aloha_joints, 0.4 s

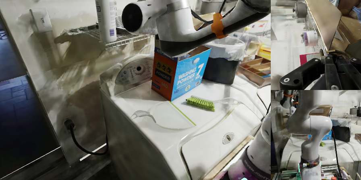R joints -1 -16 25 -130 -74 103 25, 532 -17 389, 45 -86 -23, -10 21 -97, 0. Camera 9 529 559, 66 -47 -58, -58 -81 0
[-0.018, -0.279, 0.431, -2.274, -1.298, 1.795, 0.430, 0.00]

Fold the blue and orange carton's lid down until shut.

[0.019, -0.409, 0.414, -2.457, -1.252, 1.859, 0.469, 0.00]
